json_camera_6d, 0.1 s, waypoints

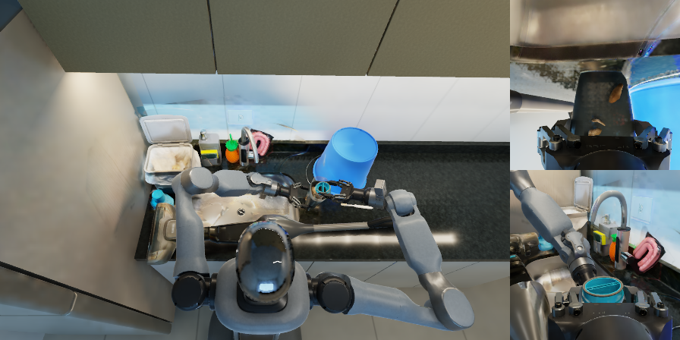R 287 77 1136, -84 -14 53, 45 -73 51, 59. L 272 136 1276, 95 25 17, 13 -84 52, 87. Camera 1204, 2 -56 -83
{"right": {"position": [0.287, 0.077, 1.136], "rotation": [-0.315, -0.668, -0.674, 0.451, -0.730, 0.513], "gripper": 0.059}, "left": {"position": [0.272, 0.136, 1.276], "rotation": [-0.275, 0.477, 0.835, 0.125, -0.843, 0.523], "gripper": 0.087}}

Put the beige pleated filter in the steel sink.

{"right": {"position": [0.289, 0.036, 1.077], "rotation": [-0.317, -0.658, -0.683, 0.446, -0.739, 0.505], "gripper": 0.044}, "left": {"position": [0.272, 0.136, 1.276], "rotation": [-0.276, 0.477, 0.834, 0.124, -0.843, 0.523], "gripper": 0.063}}
